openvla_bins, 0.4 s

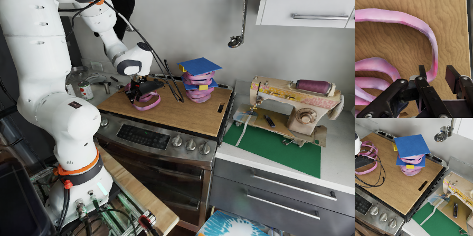R -244 -102 1045, -29 61 74, -68 41 -61, 34. Camera 646, -2 -81 -59

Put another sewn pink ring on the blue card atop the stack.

122 139 141 128 128 128 98
